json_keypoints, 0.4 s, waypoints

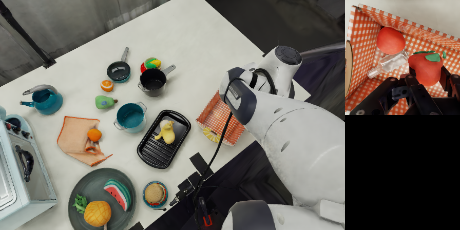R 337 -498 113, 3 0 -100, -47 88 -2, 36. Camera 297 -62 858, 27 -28 -92, -71 -71 1
{"arm": {"points": [333.0, -498.2, 233.4, 349.9, -523.2, 113.9, 323.6, -473.5, 113.0]}}

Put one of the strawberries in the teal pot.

{"arm": {"points": [393.7, -432.0, 308.0, 397.4, -441.4, 188.0, 390.9, -422.0, 188.0]}}
